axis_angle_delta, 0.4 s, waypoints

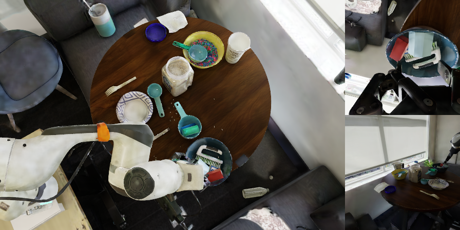R 617 -310 125, 48 -13 -87, -12 97 -21, 67. Camera 504 -317 968, 16 25 -96, 84 -54 0

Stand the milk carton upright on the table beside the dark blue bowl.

position: 0.5 0.3 -3.8; rotation: -0.27 -0.03 -0.96 0.9; gripper: 6.6
